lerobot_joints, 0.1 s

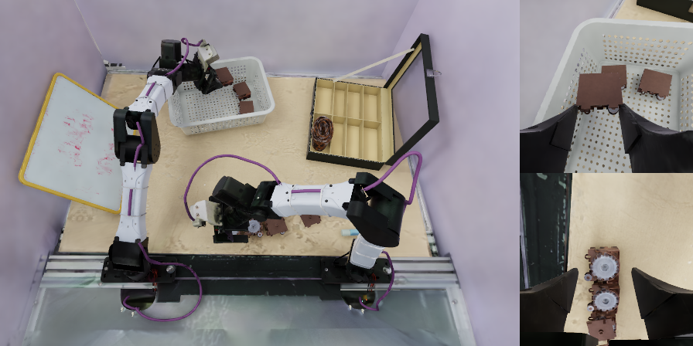R joints 70 98 60 -22 -12 -28, 113 60 63, -4 53 -85, 98 17 6, 76. L joints -7 147 129 -15 48 34, 632 120 112, 46 -81 -37, -89 -45 -12, 57. Camera -186 12 975, 46 -4 -89, 0 -100 4
{"right_j1.pos": 70.1, "right_j2.pos": 97.9, "right_j3.pos": 60.3, "right_j4.pos": -22.0, "right_j5.pos": -12.2, "right_j6.pos": -27.8, "right_grip.pos": 85, "left_j1.pos": -6.6, "left_j2.pos": 147.4, "left_j3.pos": 129.5, "left_j4.pos": -14.9, "left_j5.pos": 48.3, "left_j6.pos": 34.2, "left_grip.pos": 64}

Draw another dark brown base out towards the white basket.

{"right_j1.pos": 70.2, "right_j2.pos": 96.9, "right_j3.pos": 60.1, "right_j4.pos": -21.7, "right_j5.pos": -12.5, "right_j6.pos": -27.8, "right_grip.pos": 85, "left_j1.pos": -5.9, "left_j2.pos": 155.1, "left_j3.pos": 136.0, "left_j4.pos": -22.0, "left_j5.pos": 47.5, "left_j6.pos": 34.7, "left_grip.pos": 18}
